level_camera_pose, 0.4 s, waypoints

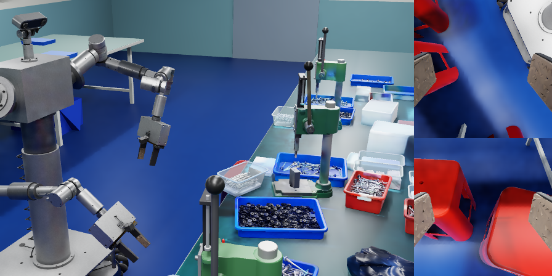R -216 879 1362, 72 66 -24, -33 2 -94, 78. L -242 761 1838, -24 95 -20, -64 0 77, 78. Base. Camera 863, 0 34 94, 100 0 0
R446720590572566476467502406078 L439690710476595480436500577078 B500500500

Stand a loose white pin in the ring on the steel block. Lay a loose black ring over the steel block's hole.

R450700613577564500498502400078 B500500501
